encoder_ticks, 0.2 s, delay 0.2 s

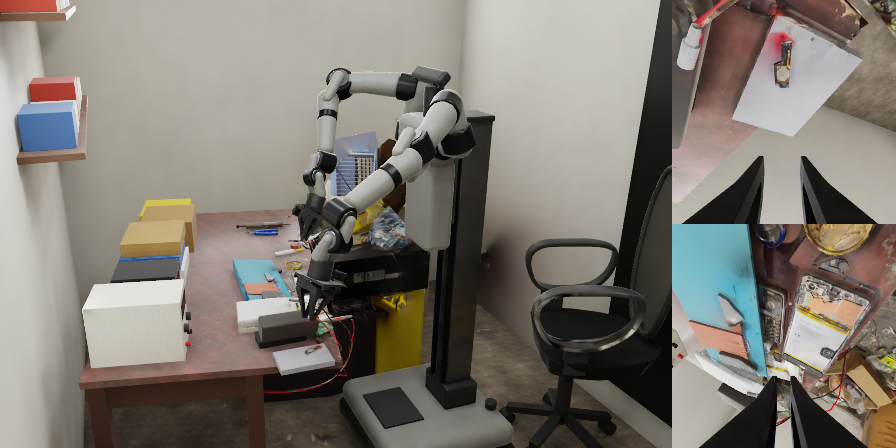R joints -96 28 -117 -104 -128 -15 -7, 392 -24 122, 44 36 -82, -88 1 -47, 8. L joints -69 39 -80 -35 -64 -44 -13, 526 435 113, 31 15 -94, -43 90 0, 22. Camera 925 1694 822, -33 -88 -34, -94 35 0
955,2371,722,861,593,1876,1965,8,1258,2487,1140,1645,1317,1549,1900,22

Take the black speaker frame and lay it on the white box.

955,2371,722,861,593,1876,1965,0,1217,2483,1090,1546,1245,1589,1902,23
